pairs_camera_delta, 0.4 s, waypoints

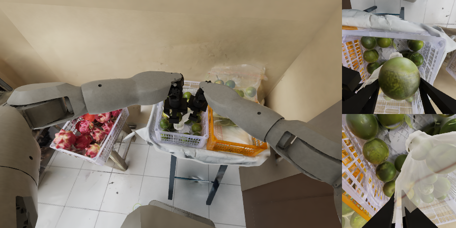R 134 -21 885, -9 41 91, -93 -37 7, 8. L 25 1 774, 4 57 82, -100 -5 8, 64. Base. Head 17 57. Camera 888, 0 -54 -84

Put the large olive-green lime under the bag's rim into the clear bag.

R: position x=-2 y=+25 z=-13 rotation rx=+12.4 ry=+0.1 rz=+0.1 grip=-8 | L: position x=+2 y=-2 z=-6 rotation rx=-1.2 ry=-0.9 rz=-3.8 grip=-41 | base forward=+0 left=+0 turn_left=+0.0
